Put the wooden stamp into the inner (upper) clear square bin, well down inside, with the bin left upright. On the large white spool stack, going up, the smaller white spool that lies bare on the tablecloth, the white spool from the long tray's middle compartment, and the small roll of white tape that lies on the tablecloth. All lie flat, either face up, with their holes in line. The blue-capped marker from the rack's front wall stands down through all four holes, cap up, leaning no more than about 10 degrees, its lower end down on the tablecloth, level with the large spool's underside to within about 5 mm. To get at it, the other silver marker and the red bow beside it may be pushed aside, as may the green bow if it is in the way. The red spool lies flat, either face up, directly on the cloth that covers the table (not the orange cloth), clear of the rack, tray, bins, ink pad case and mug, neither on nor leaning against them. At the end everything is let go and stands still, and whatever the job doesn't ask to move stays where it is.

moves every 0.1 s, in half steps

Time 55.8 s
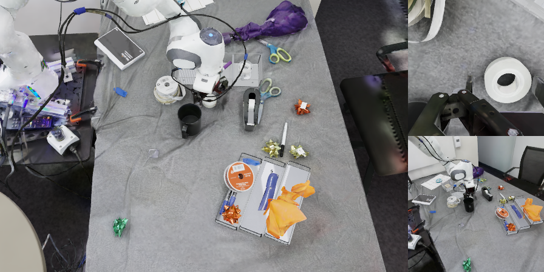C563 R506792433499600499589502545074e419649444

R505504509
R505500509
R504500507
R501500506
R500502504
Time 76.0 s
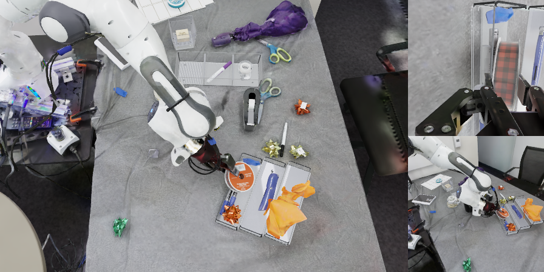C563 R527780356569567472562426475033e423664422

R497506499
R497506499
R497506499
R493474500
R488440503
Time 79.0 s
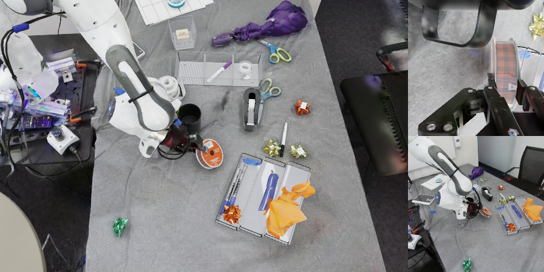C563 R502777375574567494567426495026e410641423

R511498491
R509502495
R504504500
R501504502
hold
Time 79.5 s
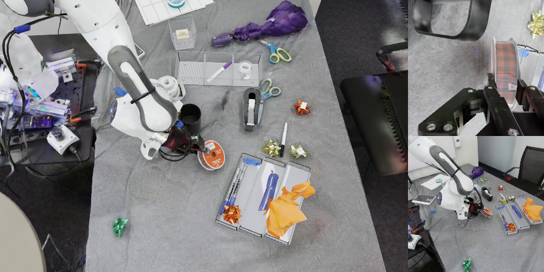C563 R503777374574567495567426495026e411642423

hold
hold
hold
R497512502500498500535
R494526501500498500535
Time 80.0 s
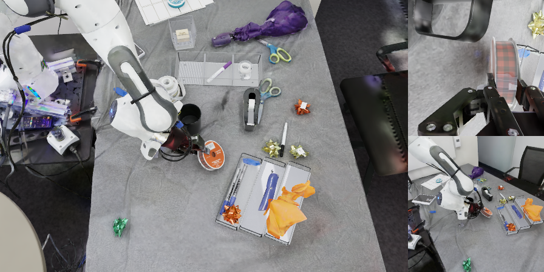C563 R503778374574567495567426495031e411643423

R489538502500500500535
R487548501499500498525
R478540499499500498516
R475530497496500498507
R472516496
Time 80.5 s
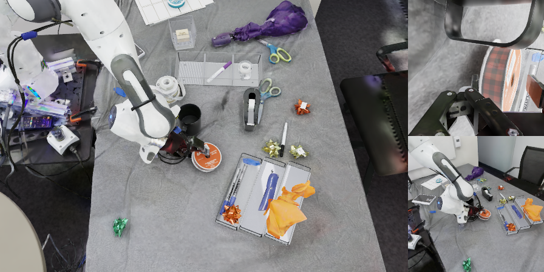C563 R501785375573568497568427495061e413646422

R470504497
R469498500
R469494500
R468490501
R468488501
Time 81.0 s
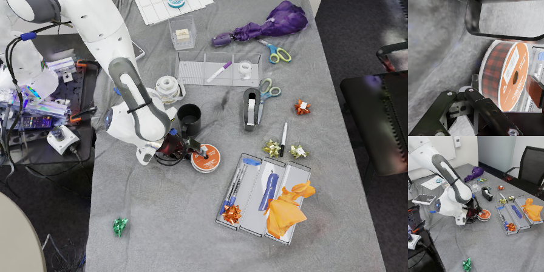C563 R498787374573568497568427495061e413646421

R469488503
R473488502
R476488503
R480488503
R480488503
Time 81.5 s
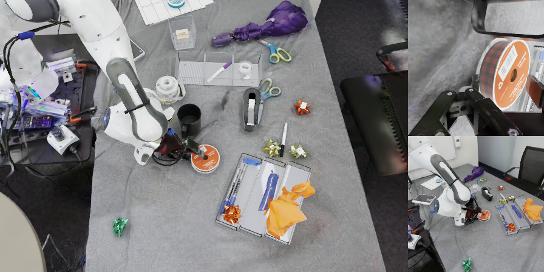C563 R496787374573568497568427495061e413645421

R483488503
R485488502
R492488502
R498490501
R503494501
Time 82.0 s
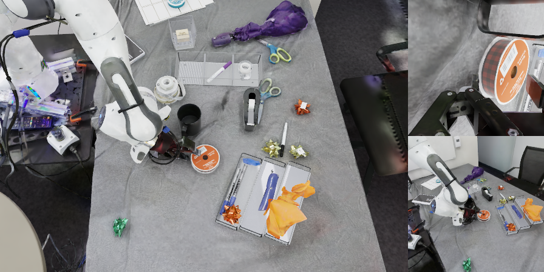C563 R494785374574567495567426496061e411643421

R504498502
R504502502
R503504501
R501504502
R503504501
R503504501
R502504499
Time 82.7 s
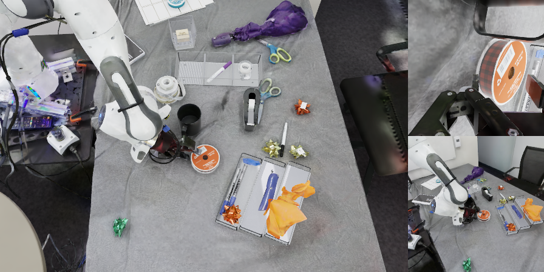C563 R494785375574567495567426496061e411643421

R501504497
R501504497
R501504497
R502504499
R502504499
R502504499
R491470496501502502475
R478436495500502504475
R486424485504508518477
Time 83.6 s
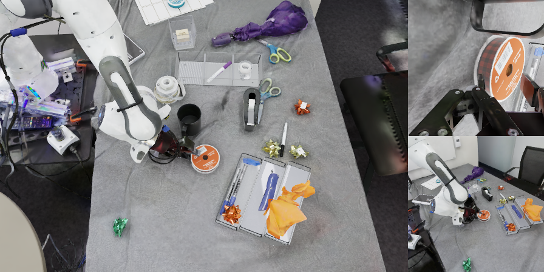C563 R494783374574567494567426495044e410642421

R492418479508512532487
R516428469511514540500
R527446472507512531500
R536466464505514527500
R529486463505514523500
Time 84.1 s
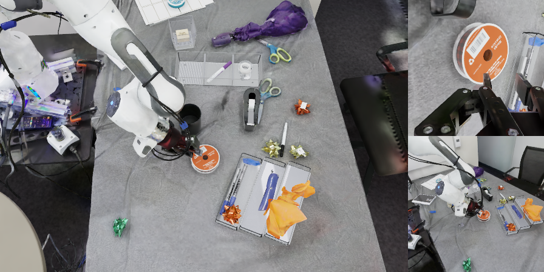C563 R496772370559581495580441488036e406637422

R534496453504514526500
R532500457503512520500
R546502448502514522500
R554500439501516525500
R567500430502516527500
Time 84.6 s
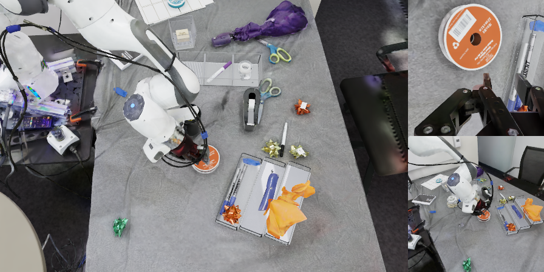C563 R502770361547588495586453481036e409641422

R577502431503514528500
R582504431503514528500
R581510426502516534500
R579514426501516537500
R569516436500514535500
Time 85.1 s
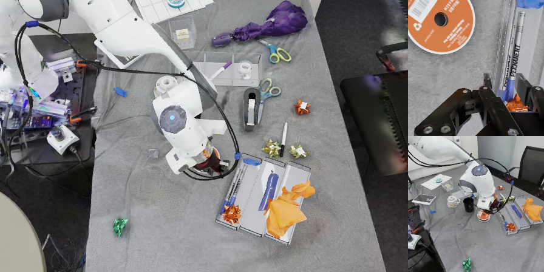C563 R514769350531595498591470472036e418653424

R559524447500514538500
R549530458501516544500
R538526470499512536500
R529530475495508526500
R519534481494506518500
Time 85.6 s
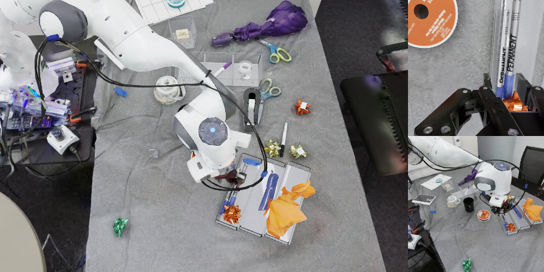C563 R520772345514599500593487465036e424669419

R512532488495504515500
R507526493494504513500
R506520494494504513500
R505516497494504513500
R505514497496504512500
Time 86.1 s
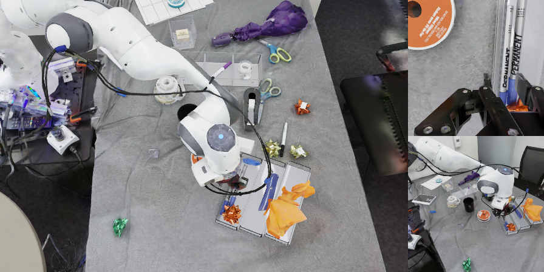C563 R521779345509600501593492464036e425677416

R504512495495504510500
R504508495495502510500
R502502496494502509500
R502498496494502509500
R502496499493502507500
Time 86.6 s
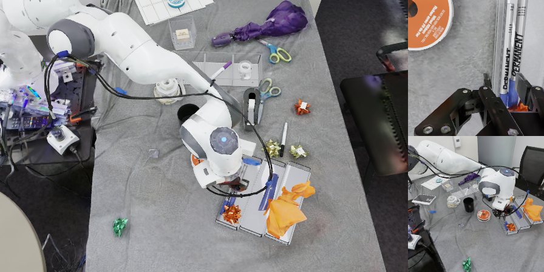C563 R521780344508600501593493463036e425680415

R500496500493502507500
R500496500493502507500
R501496502494502506500
R502498503496500505500
hold
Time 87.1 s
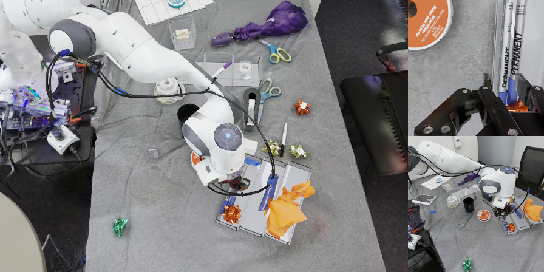C563 R521780344505600498593495463036e426681415

hold
hold
hold
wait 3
R498512501
R497522499
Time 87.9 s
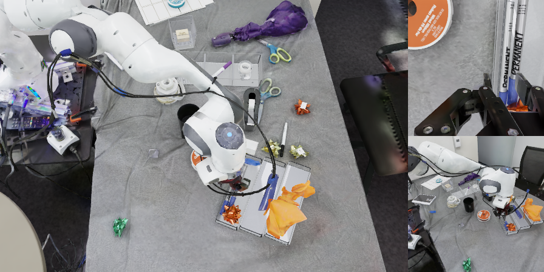C563 R521780344504600498593495463036e426682415

R497524499
R500528500
R502526499
R506524499
R510522496
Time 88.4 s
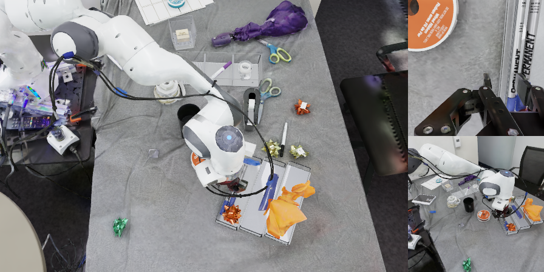C563 R519785344502600498593497463036e426684415

R512522497
R514524496501500494500
R514520496500500493500
R514516496500500493500
R514510496500502493500
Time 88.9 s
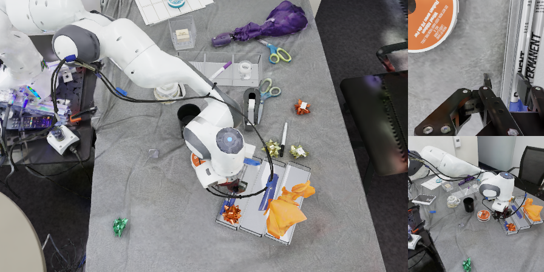C563 R519787344501600498593498463036e426686415

R512508497500502493500
R512508497500502493500
R512508497500502493500
R511508498501502494500
R510506501
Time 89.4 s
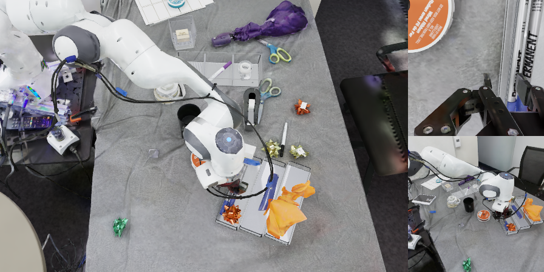C563 R520788344503600497593496463036e426687415

R506506501
R504504502
hold
hold
R503496501
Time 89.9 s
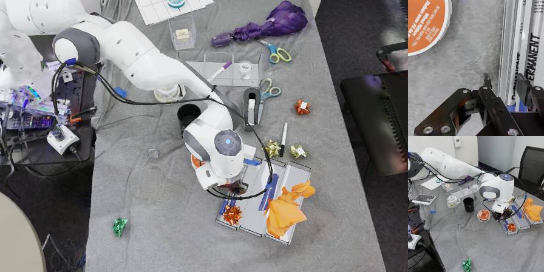C563 R521789344504600498593495462036e426687414

R503494501
R500496500
hold
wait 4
R497504502
R497510502
